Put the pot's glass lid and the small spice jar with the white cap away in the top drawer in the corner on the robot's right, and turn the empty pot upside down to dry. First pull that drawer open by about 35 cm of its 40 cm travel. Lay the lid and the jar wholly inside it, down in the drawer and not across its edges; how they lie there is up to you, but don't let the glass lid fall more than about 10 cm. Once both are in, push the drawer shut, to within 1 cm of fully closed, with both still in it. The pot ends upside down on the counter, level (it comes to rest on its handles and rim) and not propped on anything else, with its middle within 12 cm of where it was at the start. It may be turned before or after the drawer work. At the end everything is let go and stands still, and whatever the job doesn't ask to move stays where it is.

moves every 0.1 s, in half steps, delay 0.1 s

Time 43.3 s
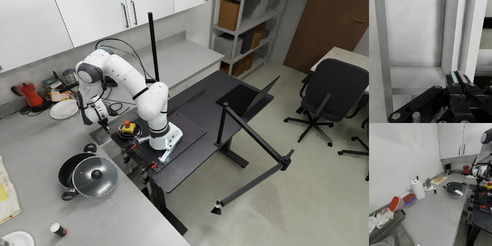C545 R352798509505600496572494431000e389634479

R488606521503502506500
R493596511500502502500
R496586504496500500500
R515568485487498489500
R531556463476498480500
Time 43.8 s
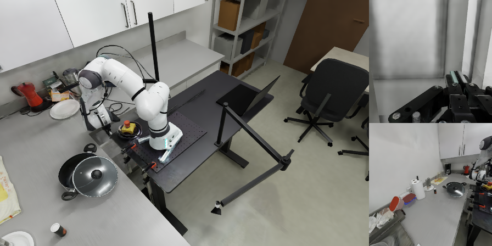C545 R353813510506600496570493429000e384647484

R553554445467498471500
R572558429465498465500
R565556438473496470500
R572560433473496470500
R576560433473496466500
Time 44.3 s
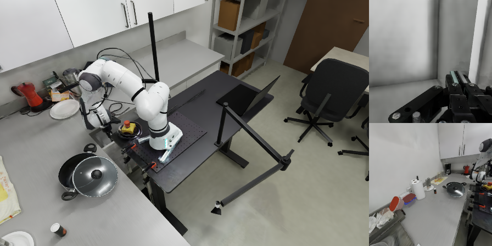C545 R359817502519596478568471432000e383651485

R562548450478496474500
R566544448477496472500
R569538446475496470500
R557532459480498476500
R560532455478498474500
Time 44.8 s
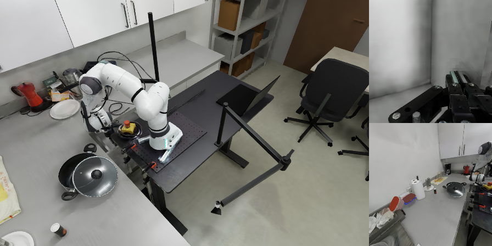C545 R369822491534587464562451439000e382657486

R560530455478498474500
R560530457478498476500
R547528468484498481500
R544526472486498483500
R538524475487498485500
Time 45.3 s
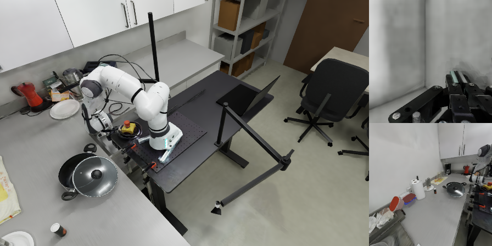C545 R377823484545577455555437445000e381662487

R534522475487498487500
R532520477489498487500
R532520479489498489500
R530520479491498489500
R530520479491498489500
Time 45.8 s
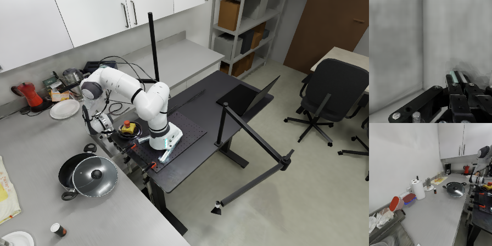C545 R381823481549572451551431449000e380664487

R530520479491498489500
R528520481491498491500
R525520486493500493500
R521520488493500495500
R517520492496500496500
